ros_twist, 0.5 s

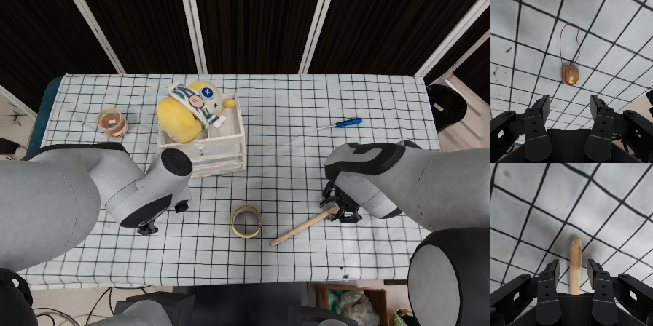R 363 -237 26, -21 31 -93, -82 -57 0, 35. L 274 308 68, -25 47 -85, -89 -46 0, 49. Camera 158 3 870, 37 3 -93, 10 -100 1

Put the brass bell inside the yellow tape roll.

right_twist: {linear: {x: -0.001, y: 0.000, z: -0.001}, angular: {x: 0.00, y: 0.00, z: 0.00}}
right_gripper: {position: 0.036}
left_twist: {linear: {x: -0.001, y: 0.001, z: 0.003}, angular: {x: 0.00, y: -0.01, z: 0.00}}
left_gripper: {position: 0.049}
